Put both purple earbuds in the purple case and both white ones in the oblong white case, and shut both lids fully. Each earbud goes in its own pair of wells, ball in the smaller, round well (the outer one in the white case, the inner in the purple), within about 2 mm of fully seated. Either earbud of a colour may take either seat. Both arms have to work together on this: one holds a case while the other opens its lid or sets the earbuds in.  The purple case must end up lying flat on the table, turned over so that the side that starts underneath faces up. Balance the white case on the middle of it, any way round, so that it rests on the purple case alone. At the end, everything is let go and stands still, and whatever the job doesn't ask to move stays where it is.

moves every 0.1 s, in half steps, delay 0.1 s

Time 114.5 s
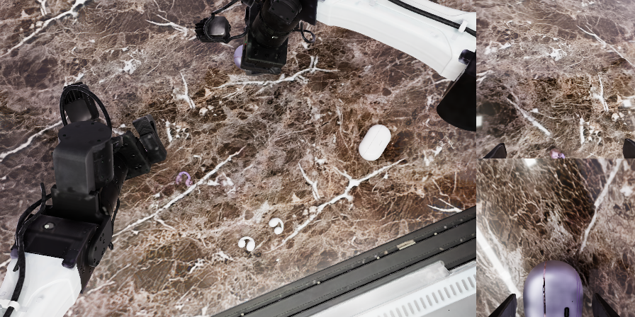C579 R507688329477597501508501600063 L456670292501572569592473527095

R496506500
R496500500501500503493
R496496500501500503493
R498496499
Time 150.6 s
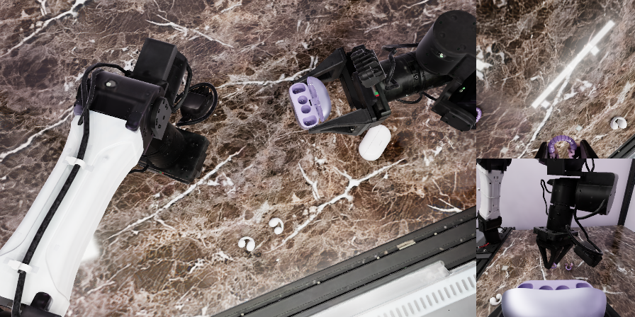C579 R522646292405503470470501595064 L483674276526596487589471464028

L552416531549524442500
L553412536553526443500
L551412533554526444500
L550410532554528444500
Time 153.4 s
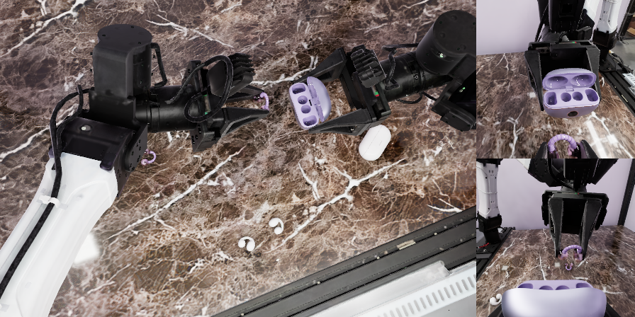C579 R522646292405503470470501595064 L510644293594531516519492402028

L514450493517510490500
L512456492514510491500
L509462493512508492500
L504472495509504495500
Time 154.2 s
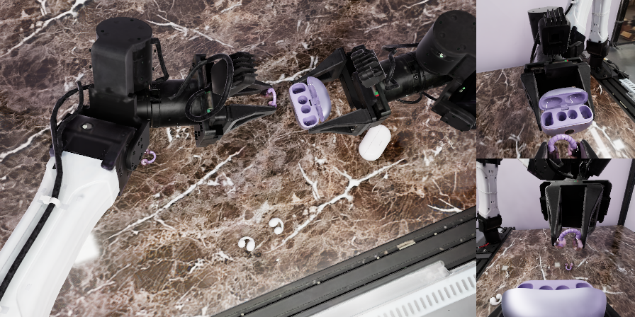C579 R522646292405503470470501595064 L512638293596525513513499401028

L497498497
hold
L498508499
L497510501
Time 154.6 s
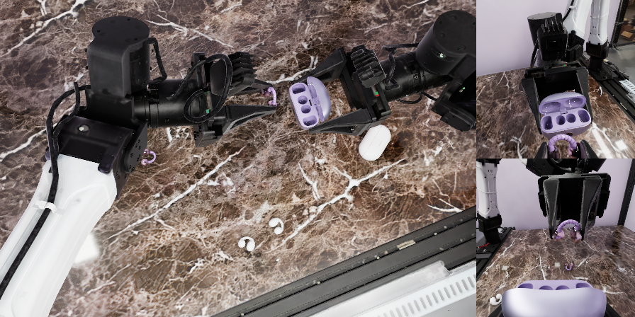C579 R522646292405503470470501595064 L512636293596524513513500401028

L497512501
L500512500
L497510501
L516510508
L533510515
L533508515
L539510522
L537510532499498502500
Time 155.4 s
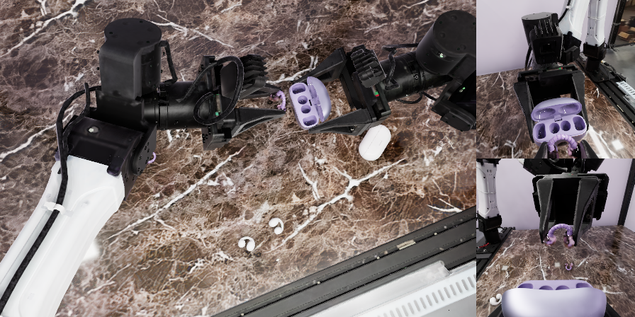C579 R522646292405503470470501595064 L515636291596525511512499401028

L535510536
L528510533
L521516528
L518516526
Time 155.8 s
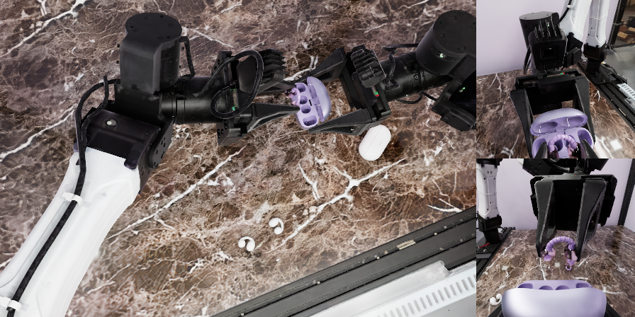C579 R522646292405503470470501595064 L520637293596525510511497401028

L519518529
L519518527
L518520526
L512520524
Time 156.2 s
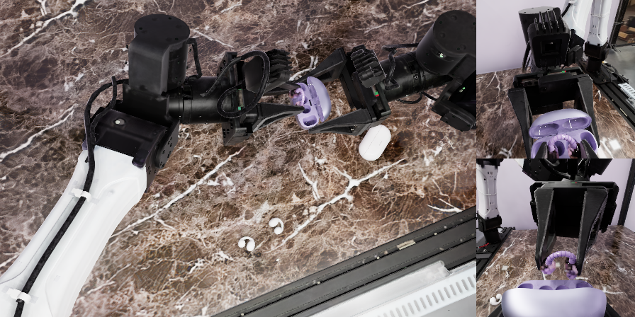C579 R522646292405503470470501595064 L521639293596526510511497401028

L509518525
L506516522
L507518520
L505518519
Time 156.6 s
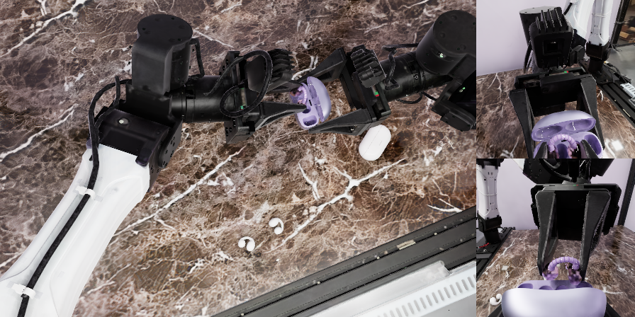C579 R522646292405503470470501595064 L522639294596525511511498401028

L505518519
L506518517
L506516517
L504506512
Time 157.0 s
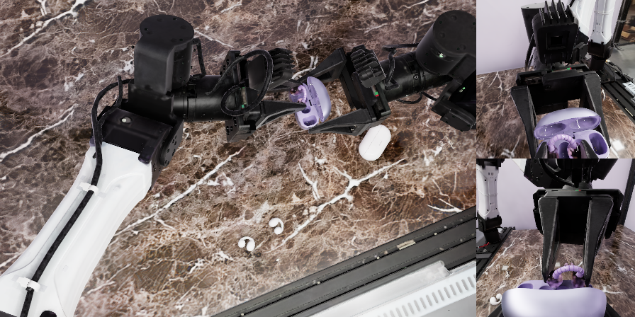C579 R522646292405504470470501595064 L522641295596525511512498401028

R500496500 L503500508
R500494500
R500494500 L500496500
R500494500 L500496500
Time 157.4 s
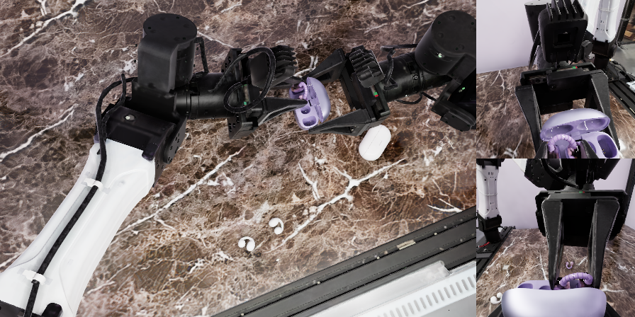C579 R522647292405504470470502595064 L523642296596526512513498401028

R501494498
R501494498
R501496498
R501496498
hold
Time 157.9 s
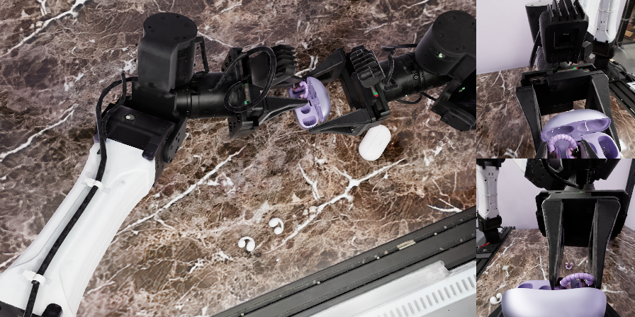C579 R522646292405504470470501595064 L523642296596526513513499401028

hold
L499500497500502500514
L499500497500502500505
hold
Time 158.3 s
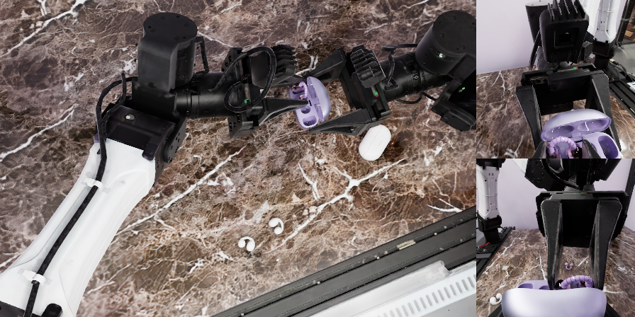C579 R522646292405504470470501595064 L523642297596526513513499401034

L499500497500502500495
hold
hold
hold
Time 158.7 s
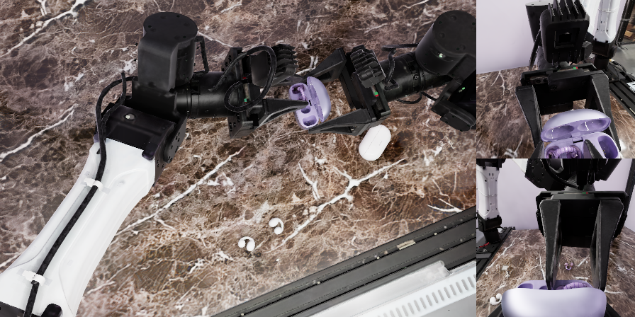C579 R522646292405503470470501595064 L523642296596526512513498401033

hold
hold
hold
hold
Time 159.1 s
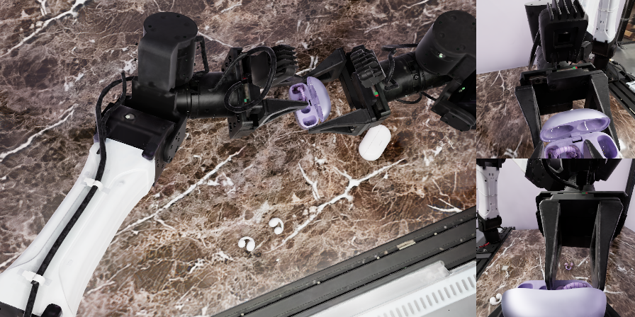C579 R522646292405503470470501595064 L523642296596526512513499401033

hold
L500494500
L498486499
L471478491
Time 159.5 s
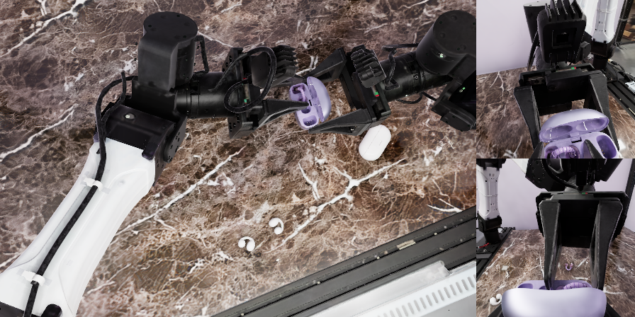C579 R522646292405503470470501595064 L523641296596526512512499401033

L445472482
L437470479
L433472478488490502512
L440480472475486503512
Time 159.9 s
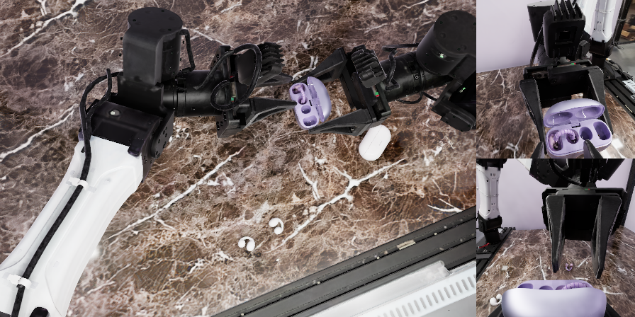C579 R522646292405503470470501595064 L517640296596526512513498401035

L452496468462482504508
L455508473450476506500
L454516480446472507500
L452522485442468510500
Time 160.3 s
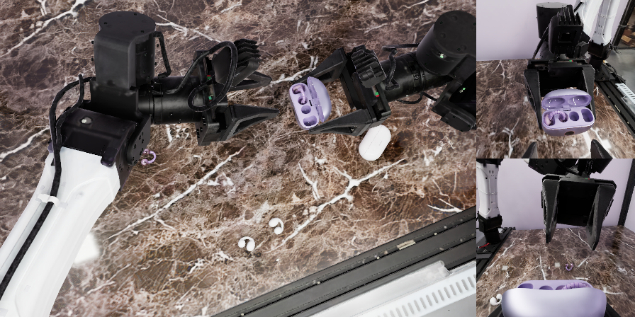C579 R522646292405503470470501595064 L512638293595529513518485403044

L451524489442464510500
L451526489444462512500
L451528489444460512500
L452528490444460510500
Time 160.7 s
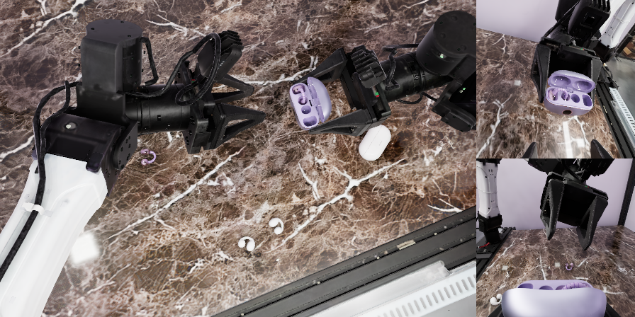C579 R522646292405503470470501595064 L507641292592536516530463412044

L452530490444460510500
L452532492444458510500
L452530492446458511500
L451530489446458511500
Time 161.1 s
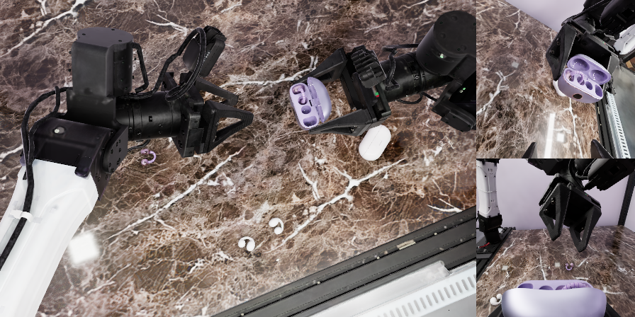C579 R522646292405503470470501595064 L502645292588543520543444429044

L453528488451460511500
L455526489455462510500
L459524488460466510500
L467516491471472508500
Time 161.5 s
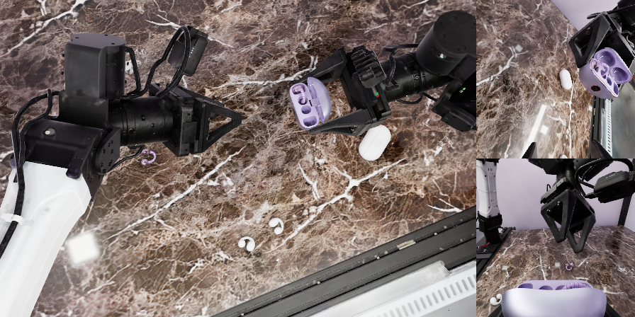C579 R522646292405503470470501595064 L498648291584551521554433450044

L467514491476474508500
L469512492477476508500
L467512491477474508500
L465514490475474509500
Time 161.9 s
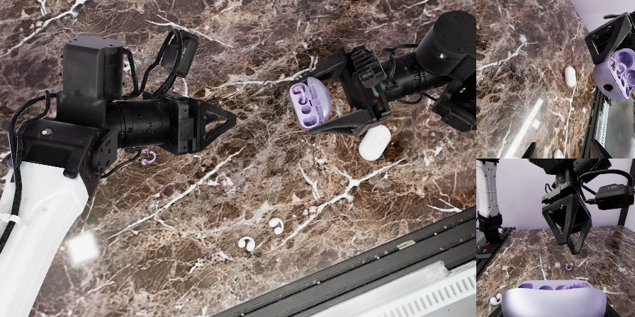C579 R522646292405503470470501595064 L496651291581555522559428463044

L469508492482478508500
L473504492488482508500
L479500494493486506500
L481498495498488506500
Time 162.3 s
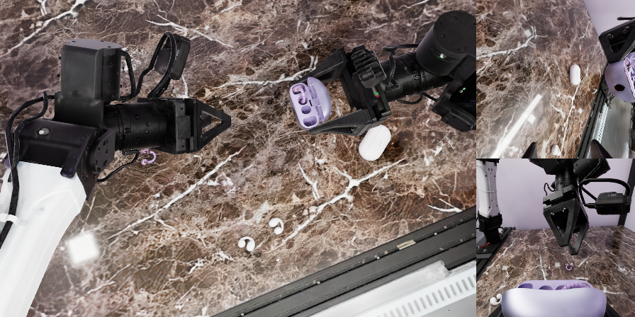C579 R522646292405503470470501595064 L495652290579558522562427472044

L483496495498490506500
L483496495500490506500
L484496496500492504500
L488500497499494502500
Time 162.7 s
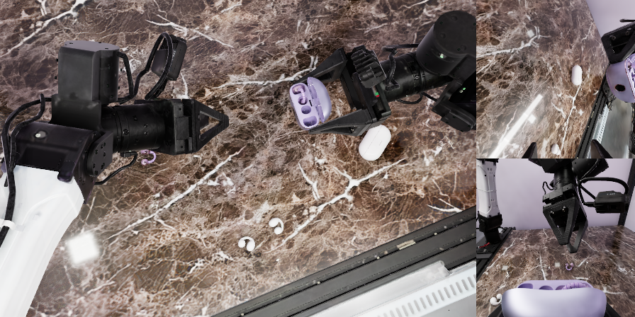C579 R522646292405503470470501595064 L493652290577559524564427474044

L494504500
L497506501
L501506503
L501504503
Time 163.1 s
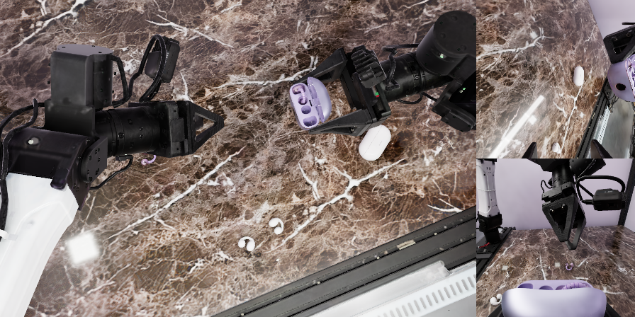C579 R522646292405503470470501595064 L492651290576560525565428476044

L501504503
L501504503
L501504503
L501502503
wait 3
L502504501
L492512499487492501500
L484520498475482503500
L474528496462472504500
L469532492454464508500
L465532490451460509500
L462530492451458511500
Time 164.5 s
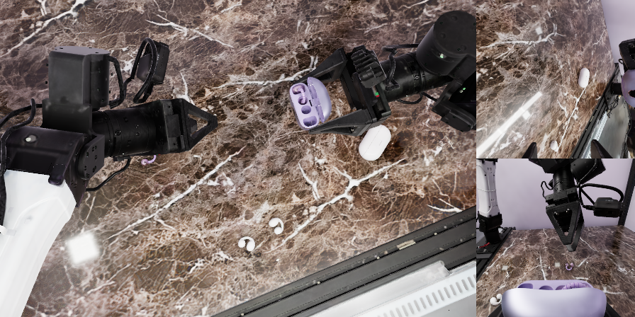C579 R522646292405503470470501595064 L489655289573564525567426493044

L462528492451458511500
L462528493451456511500
L461526495453456511500
L462524493454456512500
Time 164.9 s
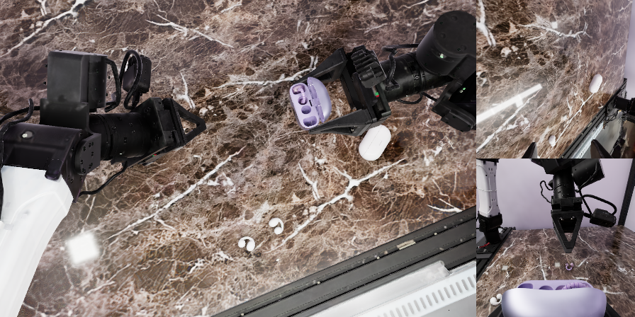C579 R522646292405503470470501595064 L484659288566572523569430521044

L462522493454454512500
L460522493454454512500
L460522493454454512500
L458524492456454513500
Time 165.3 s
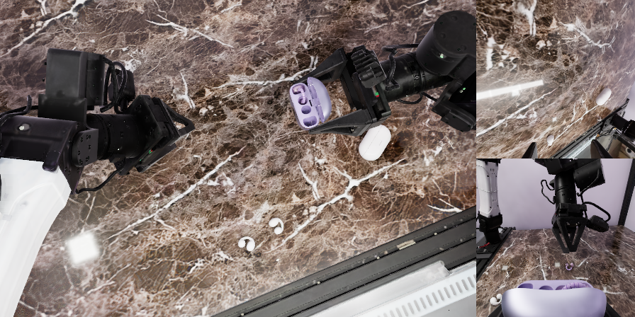C579 R522646292405503470470501595064 L480663288559579520564440547044

L459524490455452515500
L459524488455452515500
L459522488457452515500
L458524488457452515500
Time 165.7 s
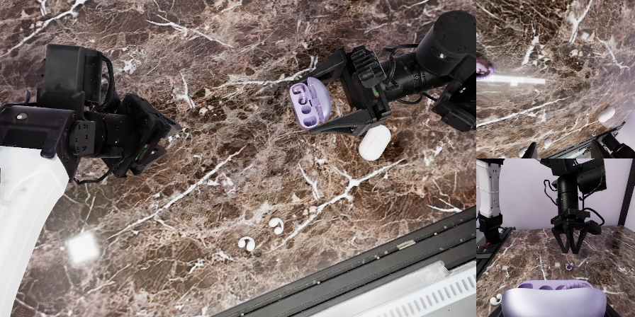C579 R522646292405503470470501595064 L475668288551584516555454569044

L456524487458450518500
L456524487458450518500
L456524485458450520500
L456524485460450521500
